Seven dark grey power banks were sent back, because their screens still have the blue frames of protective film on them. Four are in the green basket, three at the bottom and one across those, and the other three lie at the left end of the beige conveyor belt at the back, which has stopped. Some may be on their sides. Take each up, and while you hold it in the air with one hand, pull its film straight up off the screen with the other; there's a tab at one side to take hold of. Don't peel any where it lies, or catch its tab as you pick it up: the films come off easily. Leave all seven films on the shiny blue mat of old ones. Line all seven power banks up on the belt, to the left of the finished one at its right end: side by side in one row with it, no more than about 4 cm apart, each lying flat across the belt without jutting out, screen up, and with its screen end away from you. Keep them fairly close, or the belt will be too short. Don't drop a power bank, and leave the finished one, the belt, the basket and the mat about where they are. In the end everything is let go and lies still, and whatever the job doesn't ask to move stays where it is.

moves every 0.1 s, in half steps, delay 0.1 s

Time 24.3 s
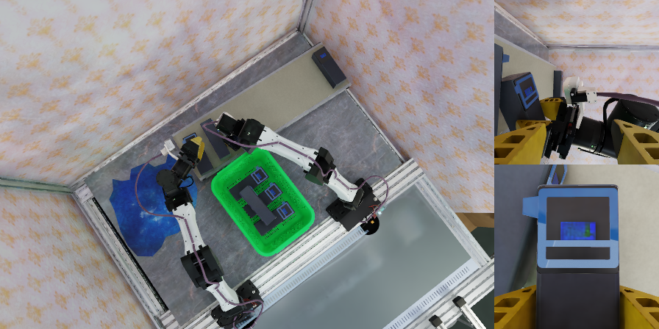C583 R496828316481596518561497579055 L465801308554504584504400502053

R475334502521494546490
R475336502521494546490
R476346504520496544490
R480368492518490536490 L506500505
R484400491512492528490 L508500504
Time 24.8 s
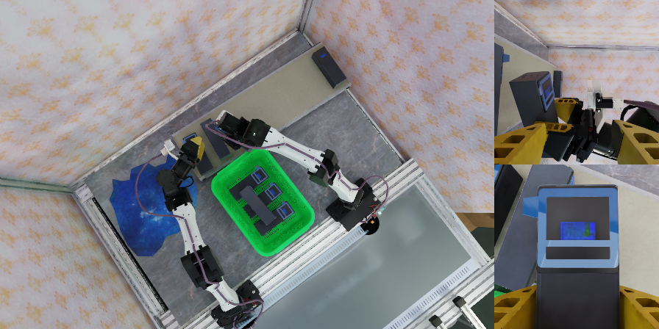C583 R495817316470593522558499581055 L465801308554504584503400502053

R491442487506490515490 L514500510
R498476489502492506490 L516500513
R499494496 L513498513
R500494500 L512498511500502500500
R501494502 L510498510
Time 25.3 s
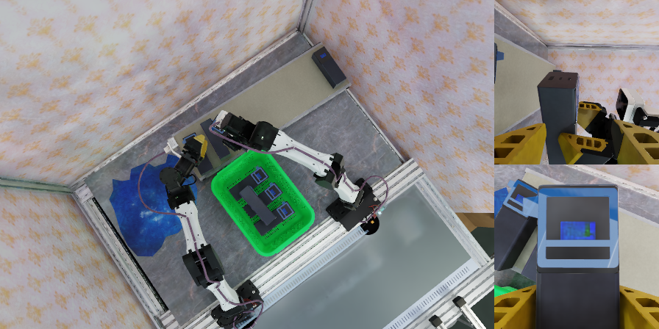C583 R493808314461589523553501585055 L468801309554504584503400503053

R501494502 L510500510
R501494502 L512502511
R501494502 L512502511
R501494502 L508500509
R501494502 L503500505
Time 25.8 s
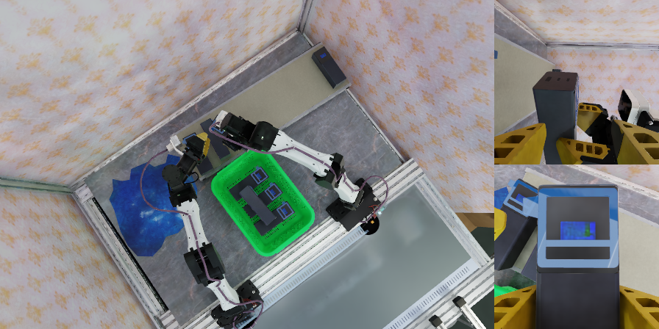C583 R493808314461589523552501585055 L470801311555504583503400503053

R501494502
R501494502
R501494502
R501494502
R501496502
R501496502
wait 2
